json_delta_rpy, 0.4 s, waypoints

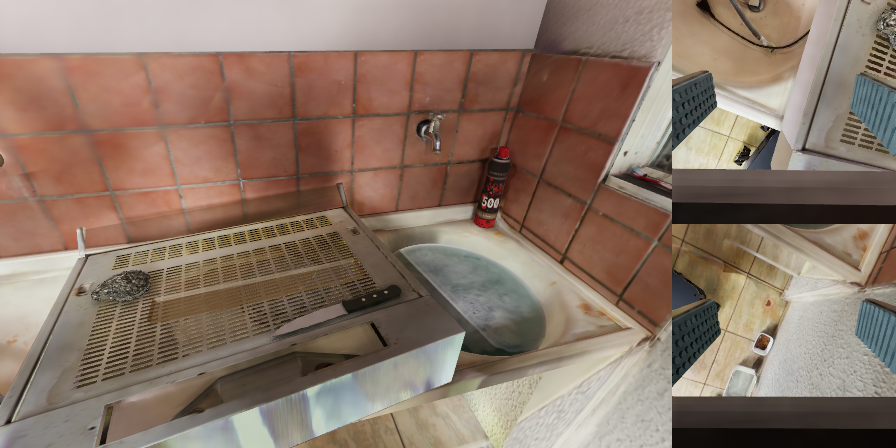R 355 -499 259, 31 -1 -95, 60 -78 20, 84. L 348 491 259, 29 2 -96, 60 -78 16, 84. Base. Head 0 32. Camera 102 -1 542, 85 0 -52, 0 -100 1

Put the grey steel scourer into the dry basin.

{"right": {"position": {"x": 0.2, "y": 0.0, "z": 0.0}, "rotation": {"roll": 0.0, "pitch": 0.1, "yaw": 0.0}}, "left": {"position": {"x": 0.2, "y": -0.1, "z": 0.1}}, "base": {"forward": 19.8, "left": -0.9, "turn_left": -0.6}}
